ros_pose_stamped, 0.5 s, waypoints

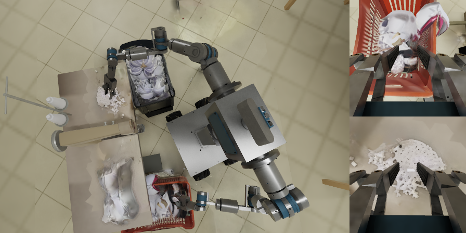R 594 -591 37, 47 15 -87, 31 -95 0, 45. L 483 312 -104, 46 -12 -88, -28 -96 -1, 46. Base. Camera 306 -40 1394, -7 -14 -99, -90 43 0
right_pose: {position: {x: 0.5939, y: -0.5907, z: 0.0375}, orientation: {x: -0.955, y: -0.153, z: -0.250, w: 0.039}}
right_gripper: {position: 0.0445}
left_pose: {position: {x: 0.4826, y: 0.3118, z: -0.1044}, orientation: {x: 0.960, y: -0.137, z: 0.242, w: 0.030}}
left_gripper: {position: 0.0461}
base: {forward: 0.0000, left: 0.0000, turn_left: 0.000}

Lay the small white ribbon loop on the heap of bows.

right_pose: {position: {x: 0.5661, y: -0.4079, z: 0.0466}, orientation: {x: -0.987, y: -0.051, z: -0.153, w: 0.008}}
right_gripper: {position: 0.0484}
left_pose: {position: {x: 0.4825, y: 0.3119, z: -0.1044}, orientation: {x: 0.960, y: -0.137, z: 0.242, w: 0.029}}
left_gripper: {position: 0.0481}
